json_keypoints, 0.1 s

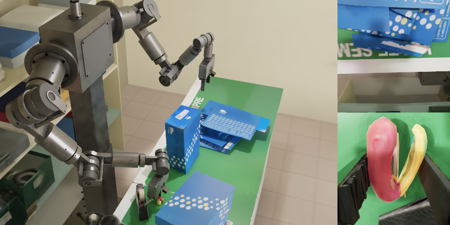R 367 -154 22, -9 0 -100, -3 -100 0, 36. L 409 531 312, -2 -1 -100, -3 -100 1, 96. Camera 910 -1471 1518, -28 78 -56, 94 34 0
{"right": {"points": [377.2, -154.1, 141.6, 367.7, -125.6, 22.1, 365.9, -181.6, 22.0]}, "left": {"points": [411.9, 531.6, 432.4, 407.6, 472.7, 312.9, 411.3, 588.7, 312.0]}}

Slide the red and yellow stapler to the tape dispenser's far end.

{"right": {"points": [386.0, -158.4, 150.5, 374.8, -133.4, 31.0, 376.1, -183.3, 30.9]}}
